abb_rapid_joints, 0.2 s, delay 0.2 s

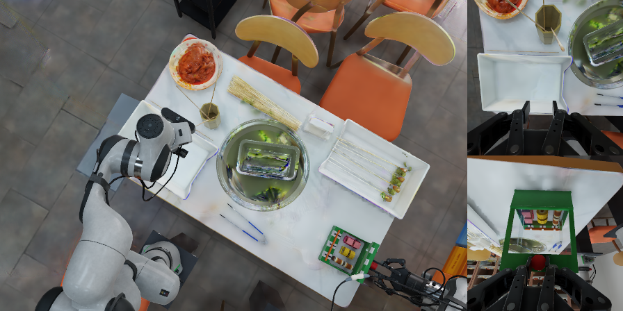R joints -8 18 -33 -119 43 87 24, 419 -405 196, -6 79 -61, -100 -10 -3, 27. L joints 6 -21 14 -140 6 119 15, 400 431 279, -1 0 -100, 0 -100 0, 45. Camera 352 144 1475, 12 8 -99, 52 -85 0
T_ROB_R: MoveAbsJ [-7.6,17.6,-32.6,-119.3,42.7,87.2,24.4], vmax, fine, tool0;
T_ROB_R: g_MoveTo 27.4;
T_ROB_L: MoveAbsJ [5.7,-20.9,13.6,-139.9,6.4,118.5,15.2], vmax, fine, tool0;
T_ROB_L: g_MoveTo 45.4;

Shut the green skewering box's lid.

T_ROB_R: MoveAbsJ [0.8,8.4,-30.4,-133.1,42.5,104.2,30.9], vmax, fine, tool0;
T_ROB_R: g_MoveTo 25.2;
